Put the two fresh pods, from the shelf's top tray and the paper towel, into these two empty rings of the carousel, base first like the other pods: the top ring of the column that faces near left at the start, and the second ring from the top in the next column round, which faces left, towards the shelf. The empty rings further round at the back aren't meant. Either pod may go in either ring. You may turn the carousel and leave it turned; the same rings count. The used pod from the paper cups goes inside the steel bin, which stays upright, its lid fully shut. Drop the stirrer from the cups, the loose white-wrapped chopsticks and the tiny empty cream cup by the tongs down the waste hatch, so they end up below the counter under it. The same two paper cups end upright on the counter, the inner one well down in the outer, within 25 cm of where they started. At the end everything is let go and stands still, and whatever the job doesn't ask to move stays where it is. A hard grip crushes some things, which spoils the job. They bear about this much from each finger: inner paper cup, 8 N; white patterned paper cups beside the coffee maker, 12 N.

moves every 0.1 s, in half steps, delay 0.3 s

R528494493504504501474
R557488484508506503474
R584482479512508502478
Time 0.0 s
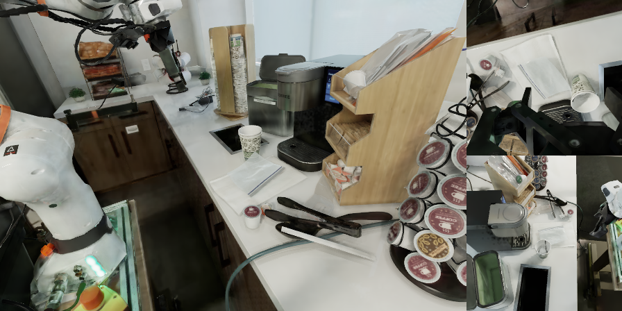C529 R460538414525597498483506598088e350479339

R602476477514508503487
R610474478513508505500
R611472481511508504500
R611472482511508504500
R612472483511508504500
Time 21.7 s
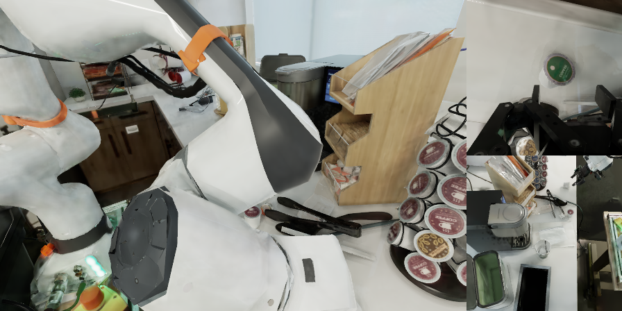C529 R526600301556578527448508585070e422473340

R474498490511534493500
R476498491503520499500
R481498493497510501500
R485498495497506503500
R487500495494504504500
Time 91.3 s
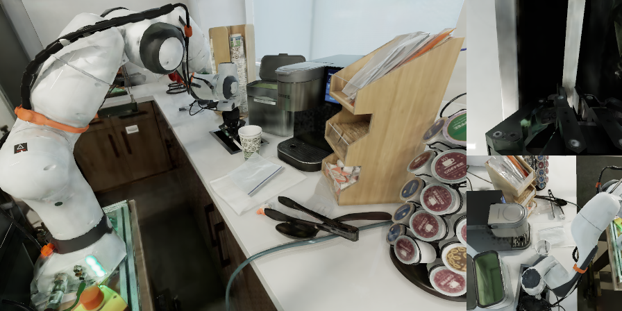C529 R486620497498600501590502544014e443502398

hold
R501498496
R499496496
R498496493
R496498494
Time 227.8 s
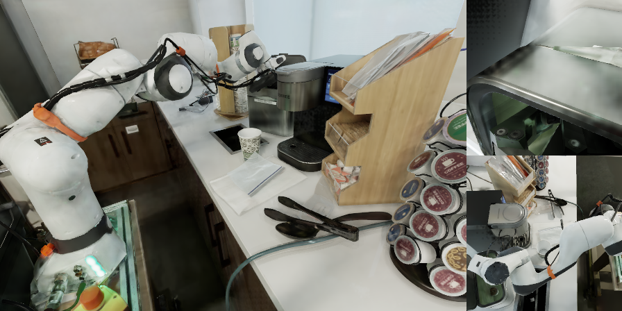C529 R553586506551586498429543557004e443529415

hold
hold
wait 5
R499502502502500501514
R499502502502500501506
hold
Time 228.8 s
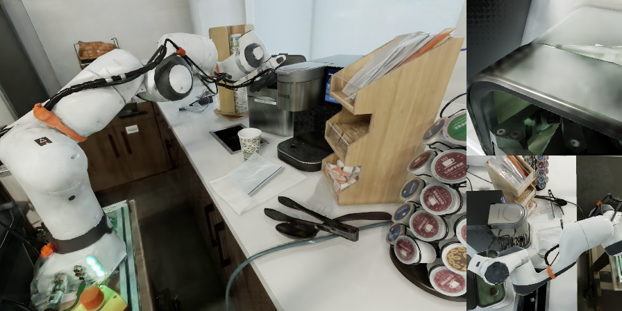C529 R553585506551586498429543556004e443529415

R500500500500500500495
hold
hold
hold
hold
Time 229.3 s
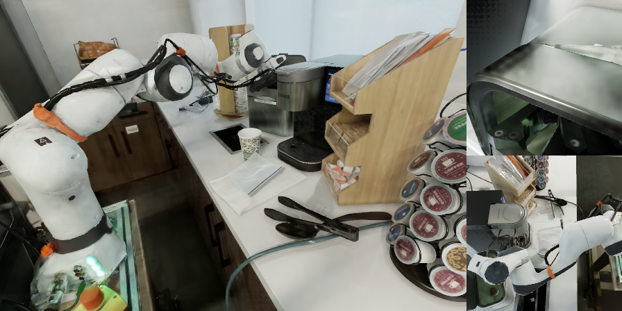C529 R553585506551586498429543556010e443529415

hold
hold
hold
R500500500500500500494
R500500500500500500494
R500500500500500500495
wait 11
R500500500500500500514
R500500500500500500506
hold
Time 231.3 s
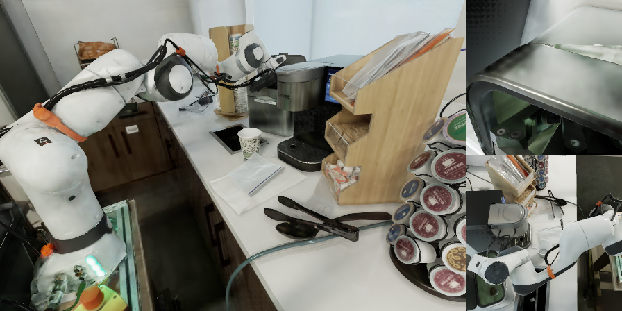C529 R553585506551586498429543556004e443529415

R500500500500500500495
hold
hold
hold
hold
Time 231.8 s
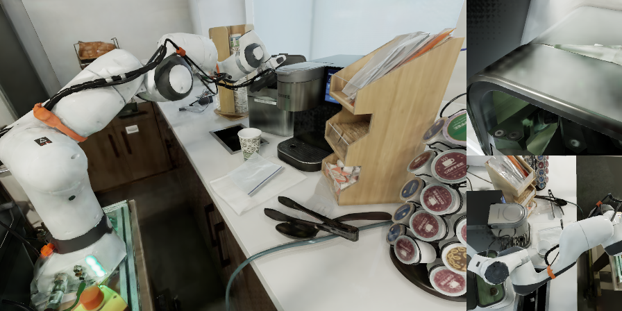C529 R553585506551586498429543556009e443529415

hold
hold
hold
R500500500500500500494
R500500500500500500494
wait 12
R494490500500496500497
R489480502499492502497
R483468500497488503498
R477458498497486503500
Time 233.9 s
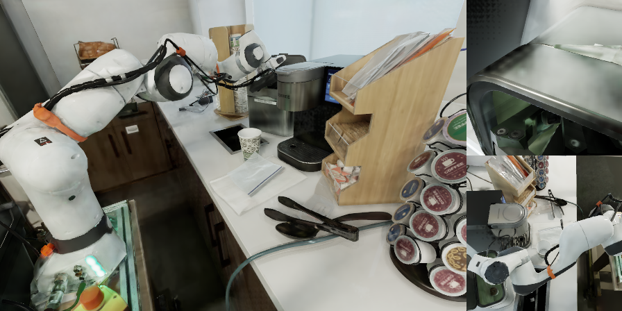C529 R553585506551586498429543556003e443529415

R475446497496482505500
R474438497495478507500
R474434497494474506500
R474434497493472508500
R477456492495480507500
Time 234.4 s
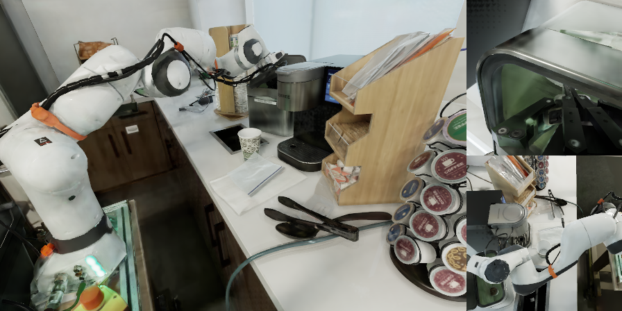C529 R552581508551586502425543551000e442526414

R479476488495490507500
R482494485495496507500
R483502488495500507500
R485504488496500505500
R485502488496500505500
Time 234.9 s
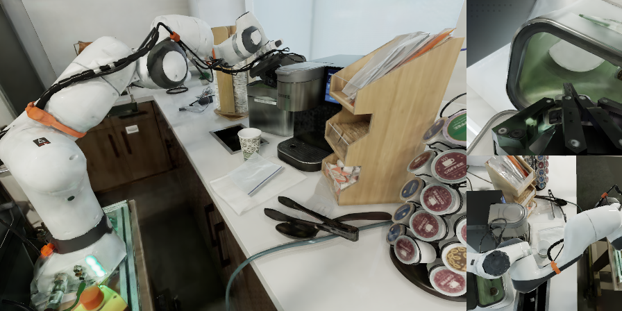C529 R550570509549587508418543539000e442519412

R487500489
R489496490
R492496493
R495496496
hold
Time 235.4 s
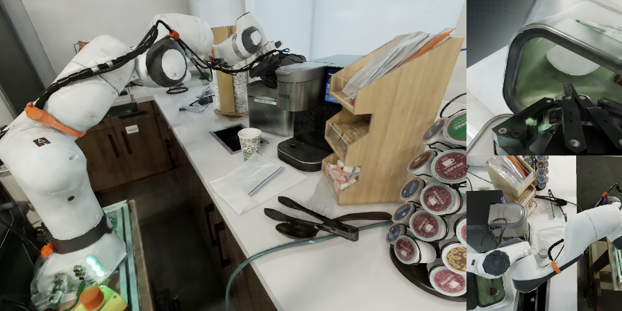C529 R549571508547588507417542538000e441518412

hold
R501504503
R503502503
R504502501
R504500501
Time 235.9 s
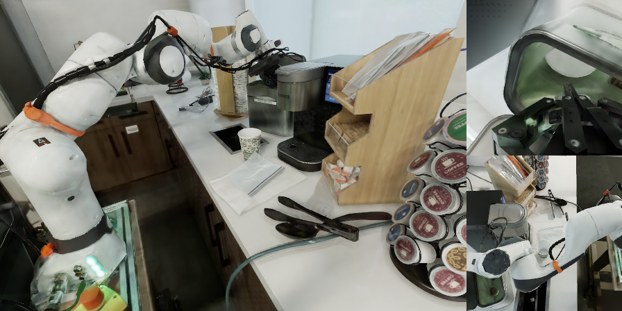C529 R548570508546588506417541538000e441516411

R504500501
R504500501
R504500501
R504500501
R504500501
R504500501
R504500501
R504500501
R503500503
R503500503
R503500503
R500512506508516501540
R498522510515530501540
R495532513521542501537
R495538515523548500528
R497528514519534500519
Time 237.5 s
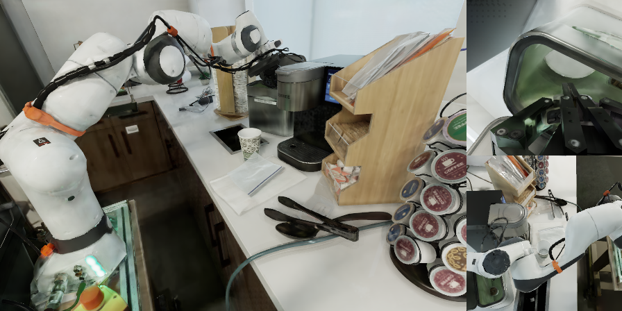C529 R548571507546588506417541539003e441516411

R499524515520532499510
R502520513519532500500
R500520511519532500500
R500516511513524498500
R500514511513522498500
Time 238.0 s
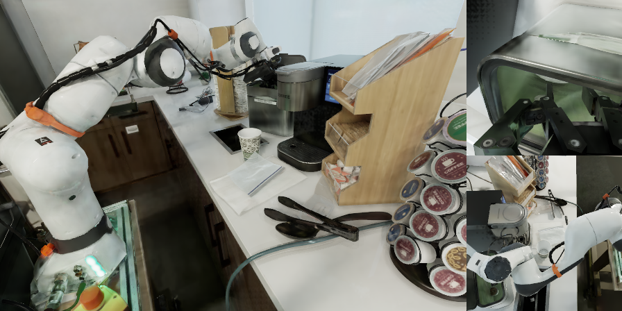C529 R546576509547588504428535560041e440518413

R500516513513522498500
R500518513515526499500
R502518511515526499500
R502514511513518498500
R505508510509512499500
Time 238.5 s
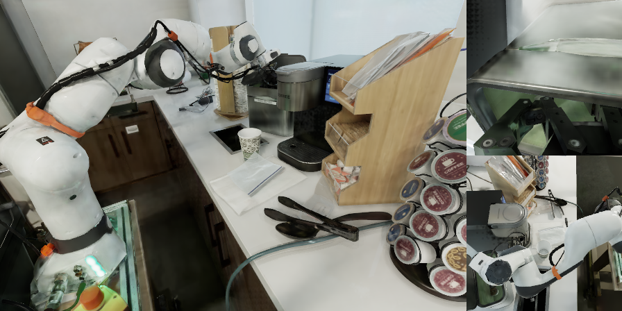C529 R546579509547588503440530574041e439520414

R505504508507506498500
R504502506504504499500
R504502506504504499500
R504502508
R504502506
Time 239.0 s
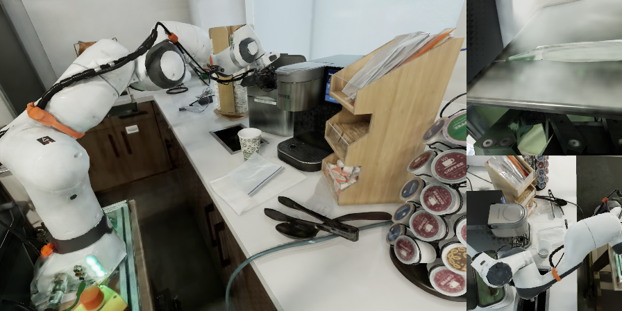C529 R545581510547588502446527580041e439521415

R502502505
R503502503
hold
hold
R504504499
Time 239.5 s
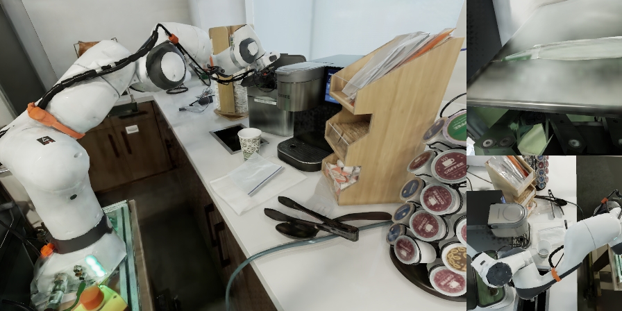C529 R546581510547588503447525581041e440522415

R504510499
R504510499
R507514498
R509514499
R509512499
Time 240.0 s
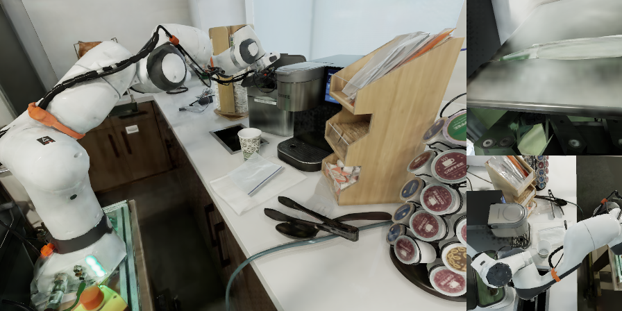C529 R546582511547588503447525581041e440523415

R509512499
R511514500
R508510501
R508510501
R506510500
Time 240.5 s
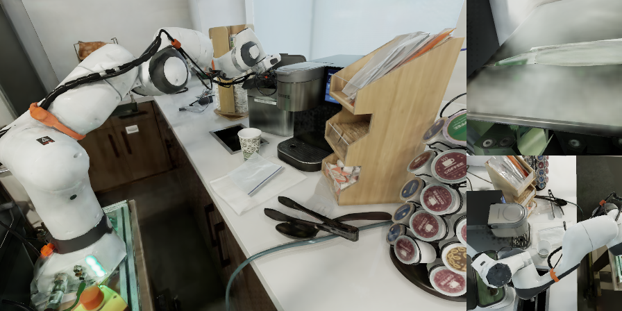C529 R547584511547588503448525581041e440525415

R506510500
R506510500
R506510500
R506510500
R504510499
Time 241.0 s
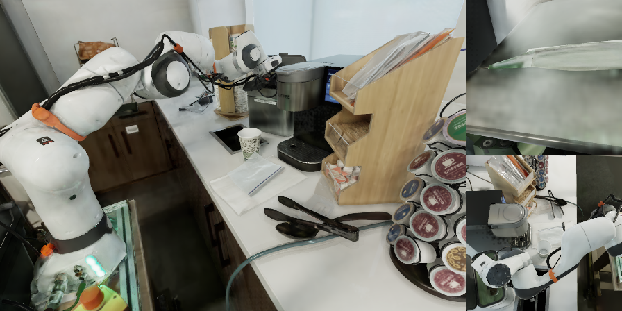C529 R548586511548588503448525581041e441528416

R504510499
R505510498
R503510497
R504510495e506520500
R503510492
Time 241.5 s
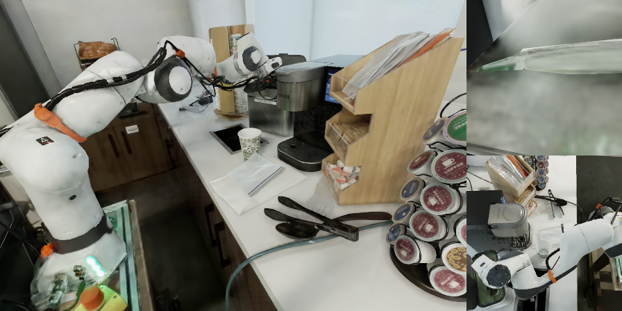C529 R549588512548587504448525582041e442531416

R501508492e504514499
R499504491495498502500
R497502490495496502500e503500499
R495498490493496502500
R495498490495496502500
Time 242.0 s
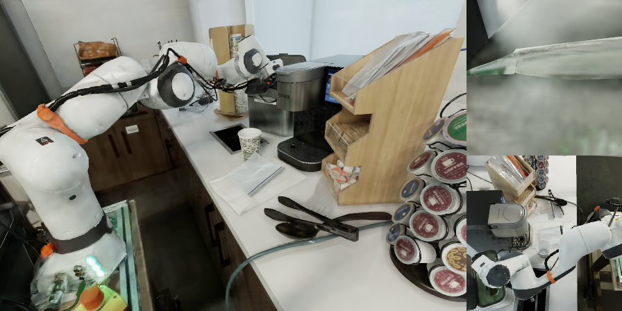C529 R550590513549587505449524583041e443535416

R496496488493496502500
R498496487493498502500e501494498
R498496487495498502500
R498494489
R498494493
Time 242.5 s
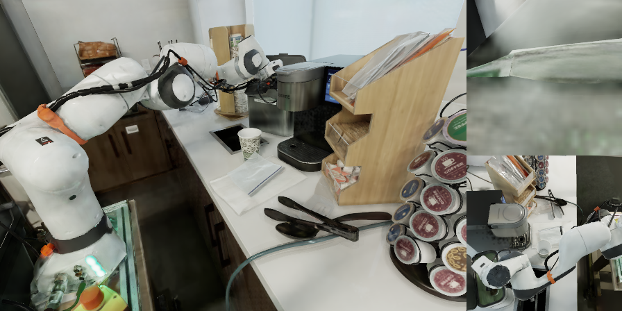C529 R550591513548587505448524582041e443536417

R496496494e500496500
R495500496
R494504498e500500500
R496504499
R501504498e499504502
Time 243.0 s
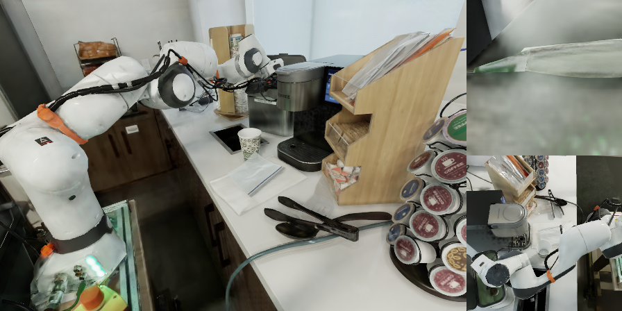C529 R550590512548588504447525581041e443535416

hold
hold
hold
R498500506
R495500507
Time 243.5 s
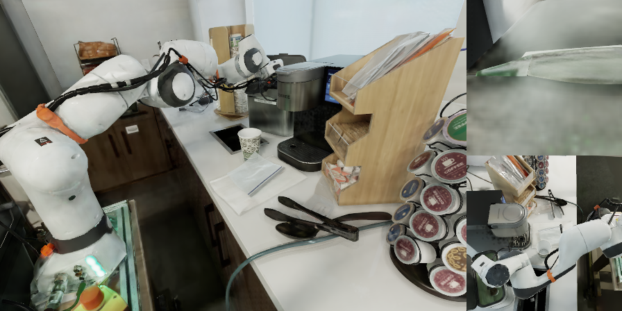C529 R550590511547588503446526580041e443534416

R497500508
R498500506e501510503
hold
hold
hold
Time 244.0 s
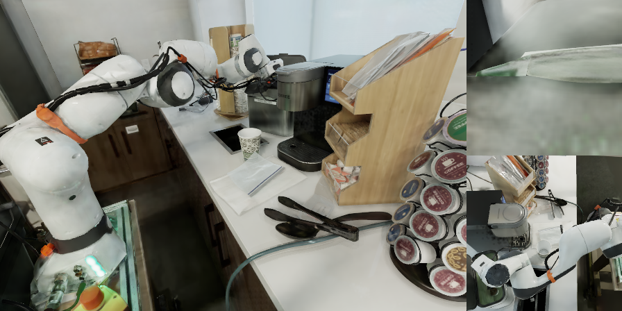C529 R549590512547588503447525581041e443534416

R501502504501502498486
R497502508499502497486
R495502509499500497475
R491504512499500497484
R495504509499500497486e501528504
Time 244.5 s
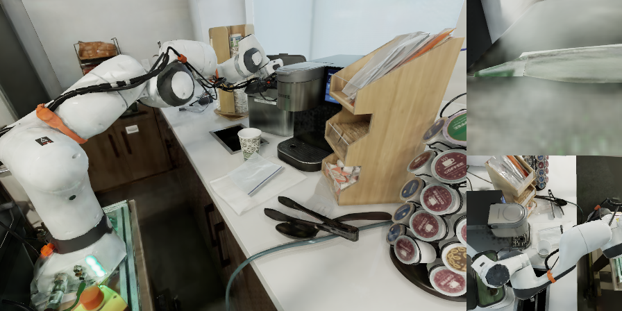C529 R549590512547588504447525581032e443534416

R498504506499500497494e502528505
R504504501e503528503
R508502496e504526501
R508502496e504526501
R508502496e504526501
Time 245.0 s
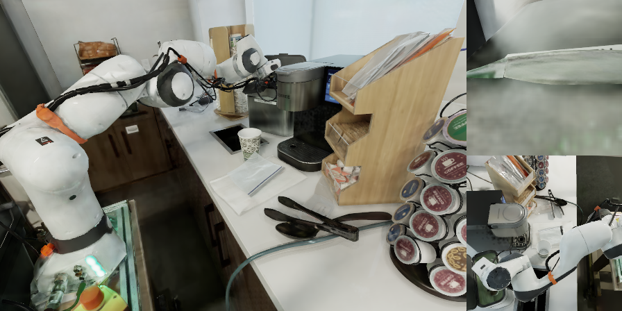C529 R547590514547588504447524581012e442534417

R508502496e503526503
R506502496e503526503
R504502499e501526504
R502500501e501524504
hold
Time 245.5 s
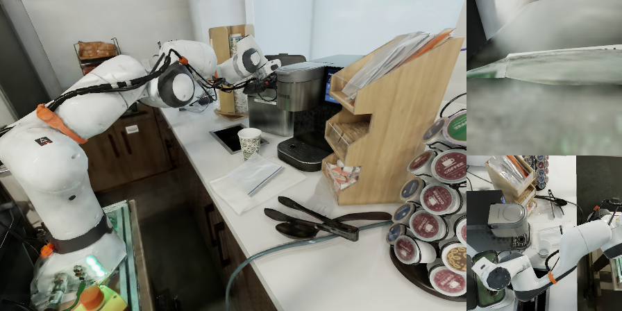C529 R548590514548588504447525581012e443534417

Re499518504
Re499514504
Re499510504
Re499508504
R495500502e499508504
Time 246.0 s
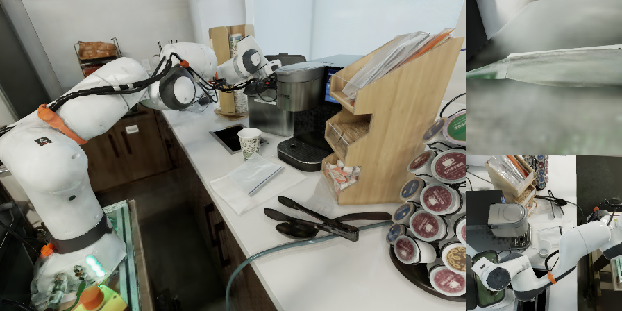C529 R548591513548588503448526581012e443536417

R493502502e499508504
R495502502e499508502
R496502501e499508502
hold
Re499508502
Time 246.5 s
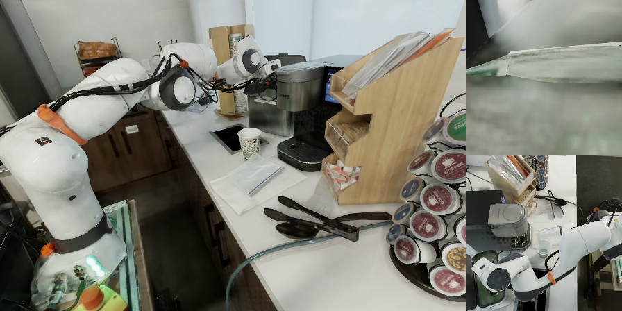C529 R549590514549587503448526581012e443536417

Re499508502
Re499508502
Re499508502
R501500496e499508502
Re499508502
Re499508502
